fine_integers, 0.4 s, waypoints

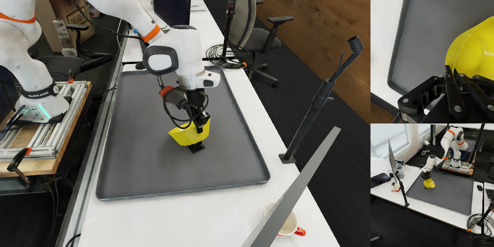R 650 -268 130, 14 -27 -95, -41 86 -30, 4. Camera 561 -776 674, 5 70 -71, 100 -8 0
65046,-26809,12964,-6764,29586,-4492,365

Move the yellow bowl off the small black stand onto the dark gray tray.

63671,-23461,15077,-6881,30203,-2224,2
